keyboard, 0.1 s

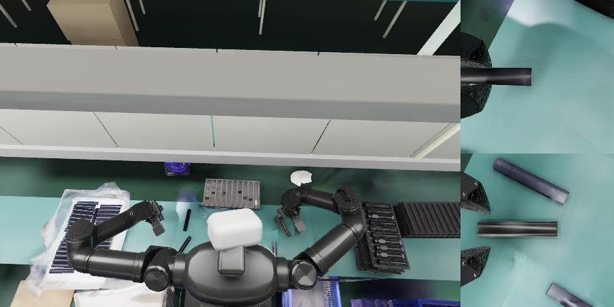R 308 1392 405, 0 100 0, -90 0 -45, 44. L -408 1373 447, -9 95 31, -87 8 -49, 20. Camera 1436, 1 85 52, 100 -1 0

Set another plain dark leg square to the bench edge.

L> d5 r1 s4 k3 e5 x12
